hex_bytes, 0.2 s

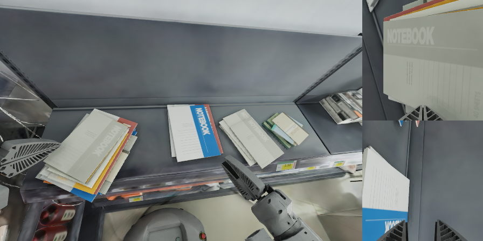R 195 403 115, -50 22 84, -8 -98 20, 29. L -291 397 145, 24 71 66, -26 70 -66, 0. Base. Camera 531, 11 84 53, 99 -13 0

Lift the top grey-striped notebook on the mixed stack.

A8282B9177E88F47ABBF87E77F38E180A7FF7FBFFF800800800
